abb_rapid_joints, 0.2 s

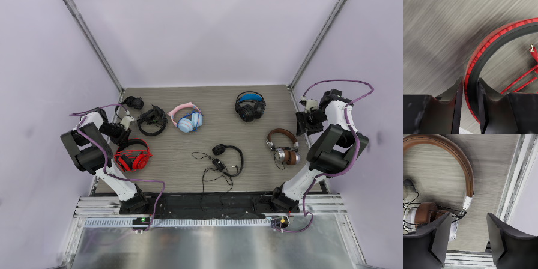R joints -29 105 87 -60 -9 -33, 318 -478 114, 26 3 -97, 8 -100 -1, 50. L joints 29 111 78 -57 22 70, 314 437 42, 18 -34 -92, -68 -72 14, 17. Camera -117 14 855, 51 2 -86, -1 -100 -2
T_ROB_R: MoveAbsJ [-29.3,104.7,86.9,-60.1,-8.6,-33.0], vmax, fine, tool0;
T_ROB_R: g_MoveTo 49.7;
T_ROB_L: MoveAbsJ [28.8,110.5,77.6,-57.5,22.4,70.3], vmax, fine, tool0;
T_ROB_L: g_MoveTo 17.0;

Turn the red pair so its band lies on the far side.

T_ROB_R: g_MoveTo 49.5;
T_ROB_L: MoveAbsJ [27.3,111.7,79.2,-63.5,24.8,78.8], vmax, fine, tool0;
T_ROB_L: g_MoveTo 0.0;
